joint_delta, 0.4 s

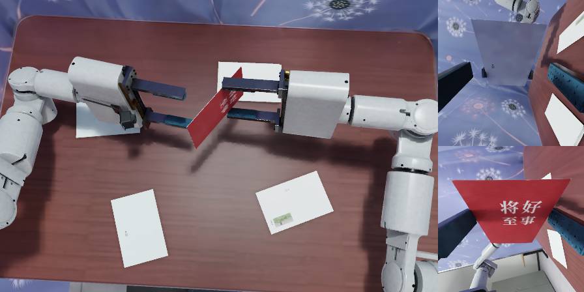R joints -74 96 101 -83 75 93 16, 456 -37 181, 14 98 -13, -18 -10 -98, 90. L joints -128 -93 -115 26 -65 -112 17, 441 52 173, -23 -97 12, -22 -6 -97, 93. Camera 232 -14 785, 23 0 -97, 0 -100 0

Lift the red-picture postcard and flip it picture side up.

R517487504512500508519495 L500500500500500500501501
